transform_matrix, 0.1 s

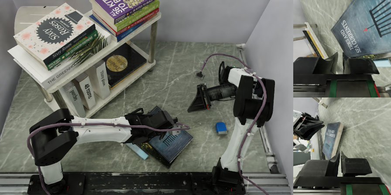R 302 -218 68, -6 90 -44, 67 -29 -68, 0. L 236 -25 83, 63 -25 -74, -78 -11 -62, 12. Camera -180 6 957, 52 -4 -86, -1 -100 4
right matrix: 0.740 0.670 -0.060 0.302 0.335 -0.288 0.897 -0.218 0.584 -0.684 -0.438 0.068; gripper: 0.000
left matrix: -0.068 -0.777 0.626 0.236 -0.963 -0.114 -0.246 -0.025 0.263 -0.619 -0.740 0.083; gripper: 0.012

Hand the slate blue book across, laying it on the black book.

right matrix: 0.837 0.525 -0.155 0.295 0.354 -0.303 0.885 -0.211 0.418 -0.795 -0.439 0.061
left matrix: -0.159 -0.802 0.576 0.202 -0.942 -0.051 -0.332 -0.028 0.296 -0.596 -0.747 0.076; gripper: 0.003
